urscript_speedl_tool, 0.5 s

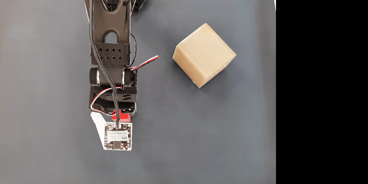R -30 523 94, -1 99 -13, -100 -1 3, 29. Camera 551, 1 97 24, 100 -1 0

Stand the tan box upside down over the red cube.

speedl(in_tool([0.000, -0.001, 0.003, 0.00, -0.02, 0.00]), a=5)
rq_move(153)
